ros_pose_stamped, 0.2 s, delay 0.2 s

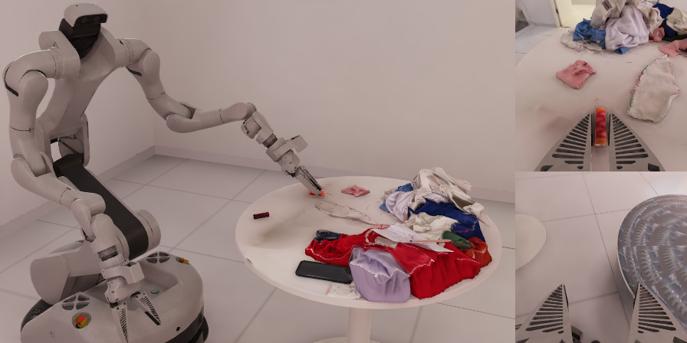R 431 -240 -203, 50 -2 -86, 0 -100 3, 119. L 556 545 24, 65 27 -71, 39 -92 0, 29. Base. Camera 1565 -1232 836, -55 76 -34, 81 58 0
right_pose: {position: {x: 0.4308, y: -0.2396, z: -0.2028}, orientation: {x: 0.965, y: 0.005, z: 0.261, w: 0.014}}
right_gripper: {position: 0.1187}
left_pose: {position: {x: 0.5560, y: 0.5451, z: 0.0236}, orientation: {x: -0.905, y: -0.184, z: -0.376, w: 0.074}}
left_gripper: {position: 0.0287}
base: {forward: 0.0000, left: 0.0000, turn_left: 0.000}

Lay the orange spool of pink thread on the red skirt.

right_gripper: {position: 0.1185}
left_pose: {position: {x: 0.5556, y: 0.5448, z: 0.0230}, orientation: {x: -0.905, y: -0.184, z: -0.375, w: 0.074}}
left_gripper: {position: 0.0150}
base: {forward: -0.0001, left: 0.0000, turn_left: 0.000}
